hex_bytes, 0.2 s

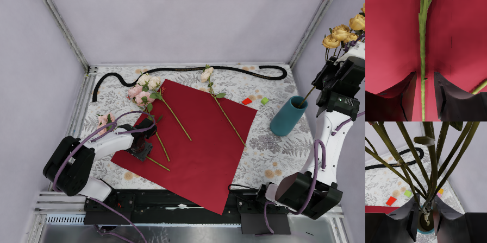R 466 586 510, 35 33 88, 92 8 -39, 16. L -195 933 362, -18 96 20, 52 -8 85, 26. Camera 950, -2 87 50, 100 3 0

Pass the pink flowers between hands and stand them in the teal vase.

61C8388A081E785882FFF8038038047FD7FE7F6BC2
